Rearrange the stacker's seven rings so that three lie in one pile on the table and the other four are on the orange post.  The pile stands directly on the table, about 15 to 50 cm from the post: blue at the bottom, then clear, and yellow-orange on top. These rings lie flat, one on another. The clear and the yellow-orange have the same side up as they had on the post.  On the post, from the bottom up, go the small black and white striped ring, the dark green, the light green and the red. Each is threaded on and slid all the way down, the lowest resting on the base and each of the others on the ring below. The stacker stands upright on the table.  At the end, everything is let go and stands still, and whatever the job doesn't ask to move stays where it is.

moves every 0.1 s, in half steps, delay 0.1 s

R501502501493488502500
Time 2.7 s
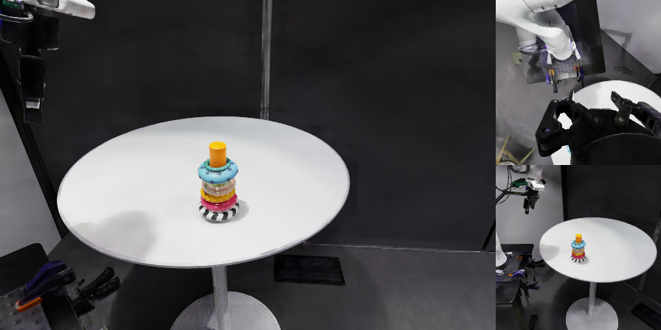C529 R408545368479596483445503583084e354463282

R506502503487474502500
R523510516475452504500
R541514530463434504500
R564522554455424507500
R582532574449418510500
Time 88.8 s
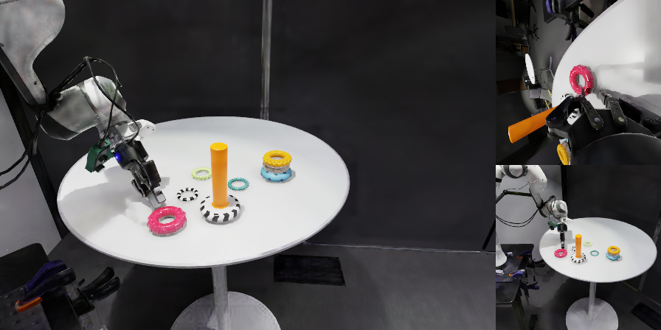C529 R444614403552570450449572547036e397477358

R495460531441454543500
R508472538436452545540
R514486543435452546540
R520498549434452548540
R527504553432452546537
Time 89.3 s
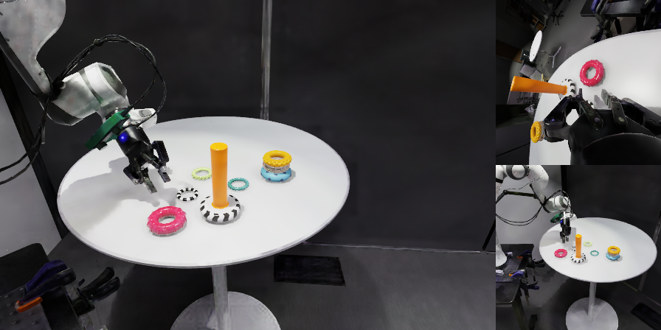C529 R444605410554563445423564499051e397480361

R534508554432450546529
R537510557432448546520
R537514551432448546512
R536514547434450545500
R528514537442456539500
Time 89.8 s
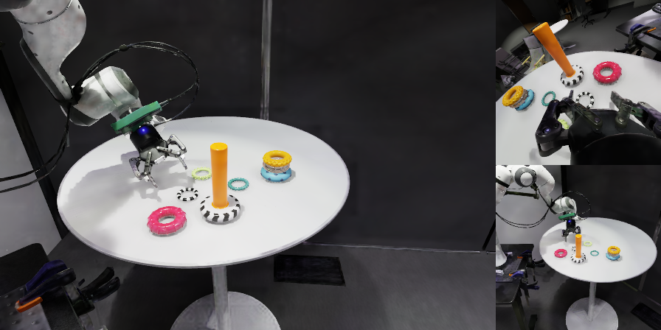C529 R450606418558556441418535454084e399489369

R522514529449464534500
R516514521463476525500
R515514514475486518500
R509510508485494510500
R503504506490498507500
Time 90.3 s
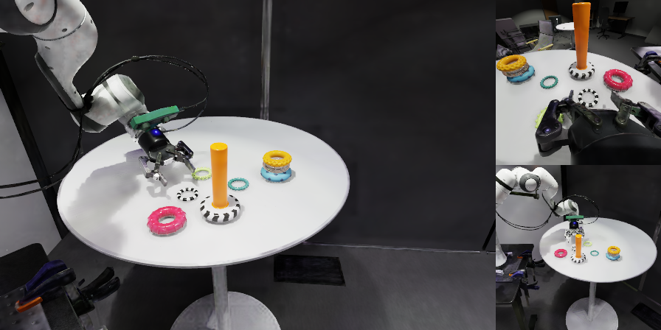C529 R456609423562551440429504430084e401496373

R499500504493500504500
R496498504494502503500
R497498503494502503500
R497498503494502503500
hold
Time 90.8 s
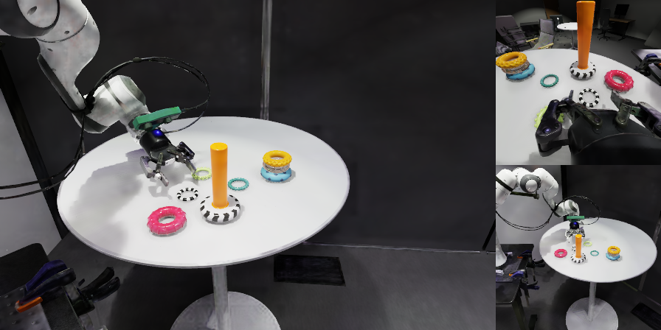C529 R456609423562550440430501429084e402497374

hold
hold
hold
hold
hold
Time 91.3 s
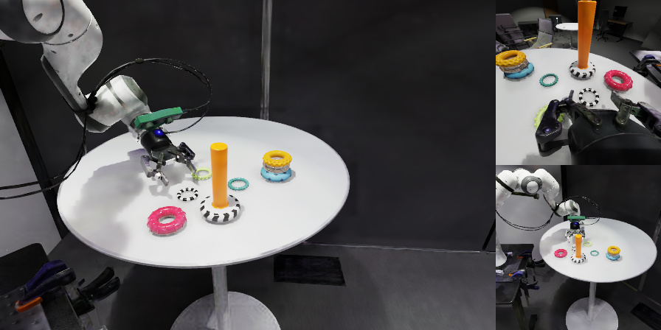C529 R456609423561550438429499429084e403499374

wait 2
R507514493
R514530485
R519542480
R522552479
R519550482
R517544488
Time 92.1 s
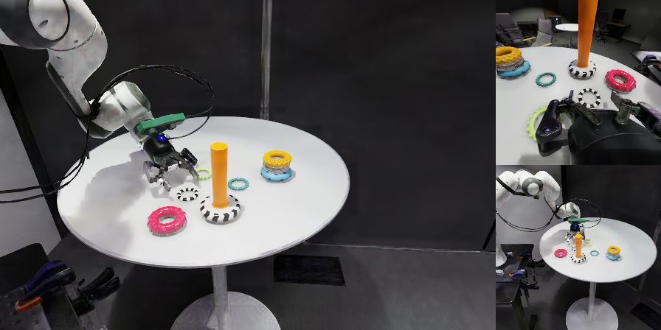C529 R458614421561549437429497430084e404501375

R510532493507500498500
R507524496507500498500
R506516500507500498500
R504512501507500498500
R504510501508500497500
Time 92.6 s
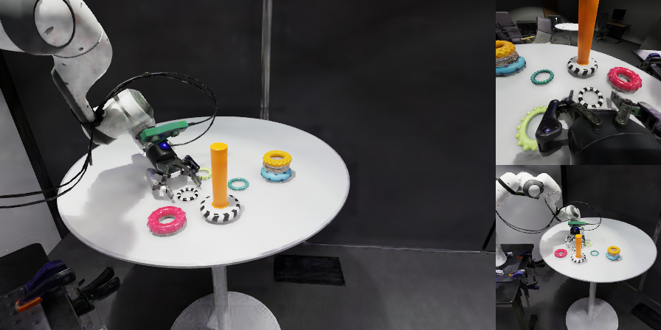C529 R459618419560549437429496430084e406503376

R504510501508500497500
R504510501507500498500
R504508498
R501504496503500497460
R498502496501500499460
R497498497501498499460
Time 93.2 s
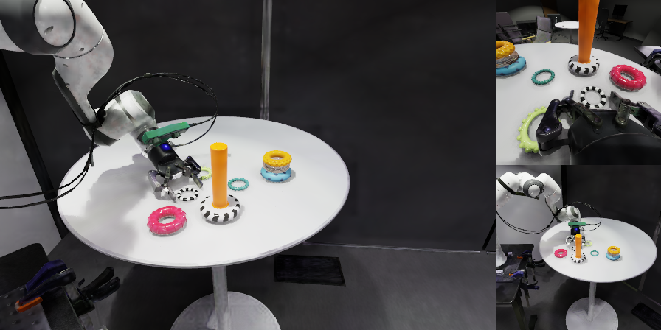C529 R460619420560550438429499430078e406503376

R497496500500498500460
R494498497499500501460
R497500497499500501460
R497500497499500501460
R497500497499500501460
